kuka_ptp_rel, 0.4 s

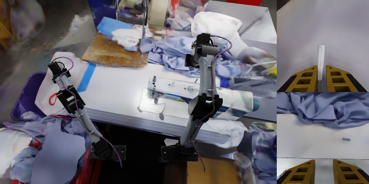R joints -7 119 130 -76 0 1, 472 -267 331, 41 -5 -91, -14 -99 -1, 22. L joints 37 161 134 -18 5 6, 555 614 84, 62 37 -69, 50 -87 -2, 7. Camera -84 41 1045, 46 0 -89, 2 -100 1

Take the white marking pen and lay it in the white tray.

R: PTP_REL {A1 -0.20, A2 -0.20, A3 -0.39, A4 0.21, A5 -0.08, A6 -0.19}
R: GRIP(22.4)
L: PTP_REL {A1 0.00, A2 -0.08, A3 -0.11, A4 -0.38, A5 -0.07, A6 -0.03}
L: GRIP(0.4)
